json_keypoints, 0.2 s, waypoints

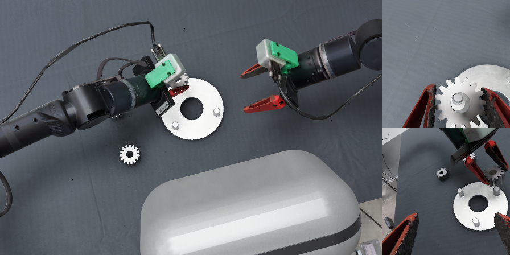R 339 -117 183, 3 87 -50, 89 -24 -38, 65. L 429 -3 78, 21 -75 -63, -97 -25 -3, 42. Camera 156 44 1018, 18 -5 -98, -26 -96 0
{"right": {"points": [336.3, -221.2, 242.6, 301.4, -106.9, 198.8, 377.5, -127.6, 166.8]}, "left": {"points": [403.6, 86.7, 153.8, 399.3, -10.8, 77.4, 459.1, 4.7, 79.3]}}

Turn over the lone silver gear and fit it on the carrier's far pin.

{"right": {"points": [313.7, -217.0, 246.2, 294.6, -108.2, 182.6, 374.3, -136.3, 168.4]}, "left": {"points": [401.8, 80.1, 141.7, 402.2, -16.5, 66.2, 450.6, -4.0, 67.1]}}
